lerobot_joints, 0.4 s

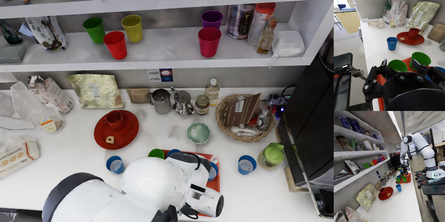R joints -14 18 -17 -148 80 112 16, 405 -15 121, 38 79 -48, 90 -44 -1, 87. Camera 138 -199 1029, 56 12 -82, 7 -99 -11
{"j1.pos": -13.6, "j2.pos": 18.3, "j3.pos": -17.0, "j4.pos": -148.0, "j5.pos": 79.9, "j6.pos": 112.0, "j7.pos": 16.3, "grip.pos": 99}

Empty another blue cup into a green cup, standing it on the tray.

{"j1.pos": 0.6, "j2.pos": 17.6, "j3.pos": -5.5, "j4.pos": -147.7, "j5.pos": 98.9, "j6.pos": 129.2, "j7.pos": 19.2, "grip.pos": 100}
